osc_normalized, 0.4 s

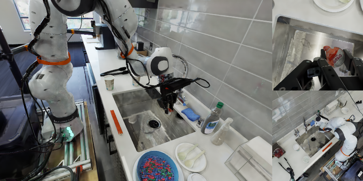R 532 -157 147, 8 -37 -92, -97 -24 1, 36. Camera 129 -602 657, 33 76 -56, 93 -36 5

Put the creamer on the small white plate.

[0.049, -0.353, -0.062, 0.001, 0.009, -0.270, 0.25]
